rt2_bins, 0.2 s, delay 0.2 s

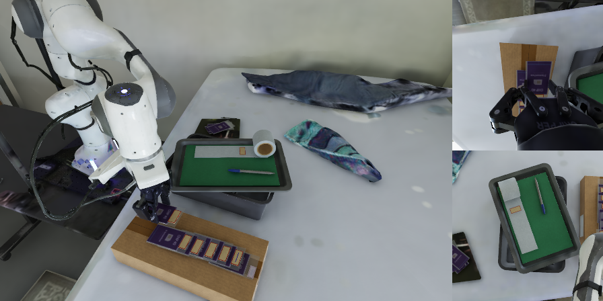R 500 -312 143, 4 -1 -100, 0 100 -1, 56. Camera 805 -671 714, -25 73 -64, 95 32 0

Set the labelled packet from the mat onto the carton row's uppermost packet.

0 127 125 122 128 128 128 123
